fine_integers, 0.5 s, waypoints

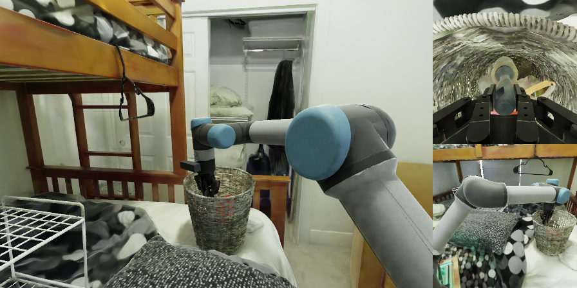R 767 139 217, -6 -6 -100, 98 17 -7, 25. Camera 54 511 592, 85 -49 -20, -50 -87 -1
76680,13928,21650,-20139,-23987,1287,2483

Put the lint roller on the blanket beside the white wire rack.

75812,14425,35650,-20056,-23941,916,19
